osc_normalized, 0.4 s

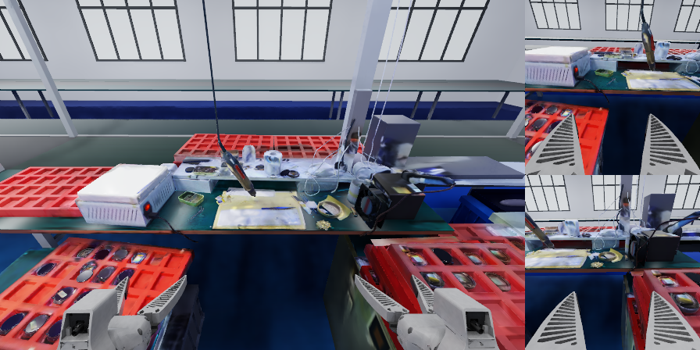R 338 -263 80, 92 0 -38, 0 -100 -1, 119. L 334 266 83, 92 2 -39, 2 -100 0, 119. Base. Camera 43 23 539, 86 0 -51, 0 -100 0

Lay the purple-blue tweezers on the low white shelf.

[0.000, 0.000, 0.000, 0.000, 0.000, 0.000, -0.98, 0.000, 0.000, 0.000, 0.000, 0.000, 0.000, -0.98, 0.125, 0.001, 0.000]
